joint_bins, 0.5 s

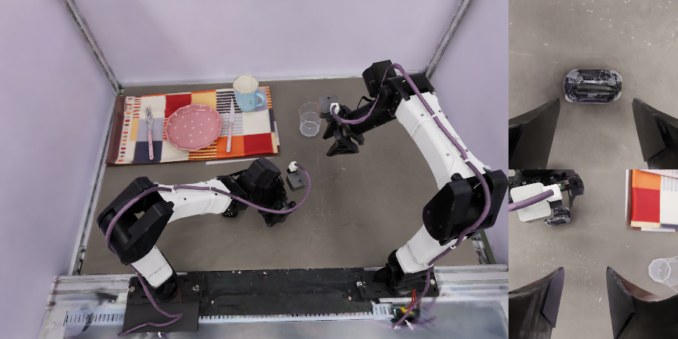R joints 13 92 93 -75 -48 -77, 298 -132 237, -1 77 -63, 99 8 8, 47. L joints -52 93 48 -5 11 14, 219 -4 43, 23 -60 -76, -93 -36 0, 82. Camera -179 29 951, 50 3 -87, -1 -100 -5

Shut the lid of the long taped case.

128 128 128 128 128 128 139 135 85 151 62 132 133 237
